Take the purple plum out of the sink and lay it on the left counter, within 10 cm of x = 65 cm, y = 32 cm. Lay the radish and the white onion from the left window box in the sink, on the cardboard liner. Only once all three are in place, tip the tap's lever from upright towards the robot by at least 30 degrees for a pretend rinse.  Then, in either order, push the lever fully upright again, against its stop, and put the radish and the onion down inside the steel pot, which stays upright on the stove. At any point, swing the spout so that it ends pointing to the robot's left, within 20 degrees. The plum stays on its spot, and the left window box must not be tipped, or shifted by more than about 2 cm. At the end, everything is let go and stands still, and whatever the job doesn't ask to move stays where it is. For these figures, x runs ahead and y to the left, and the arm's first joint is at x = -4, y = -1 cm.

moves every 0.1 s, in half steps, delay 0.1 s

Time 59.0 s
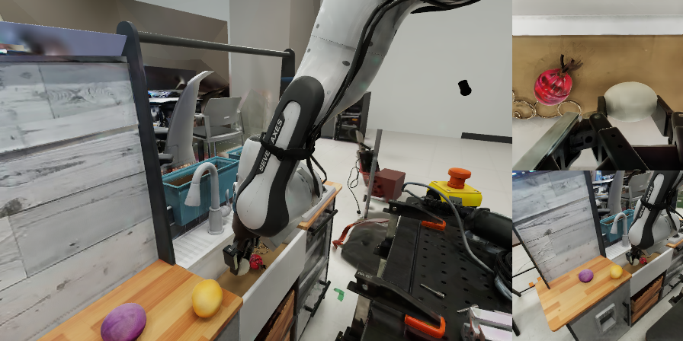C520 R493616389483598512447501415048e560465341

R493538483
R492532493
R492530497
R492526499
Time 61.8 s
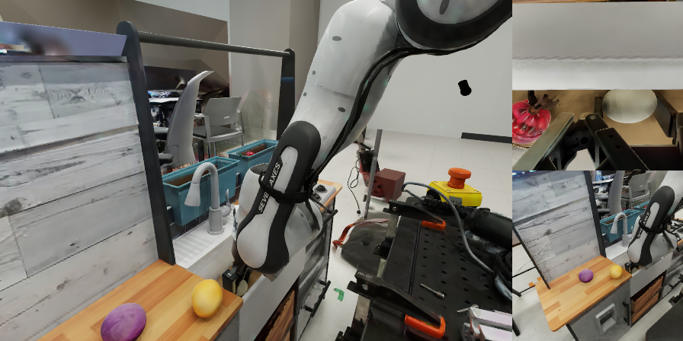C520 R492629386481597514446501416057e559478339

R494492504
R494492504
R496494502
hold
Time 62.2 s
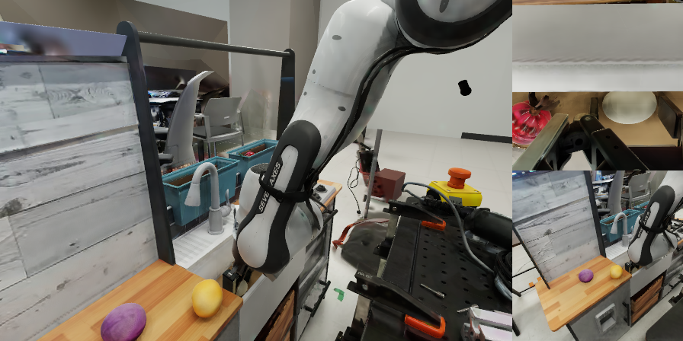C520 R492628387481597514446501416061e559478339

hold
hold
hold
R500484502
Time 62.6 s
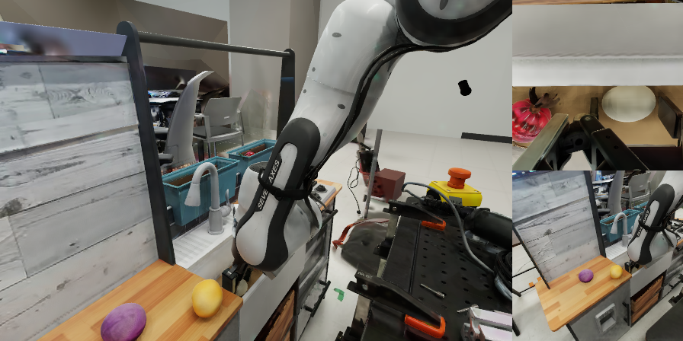C520 R492628386482597513446501416061e559477339

R498466502
R499434512502494502500
R501410520506486502500
R505400540512474505494
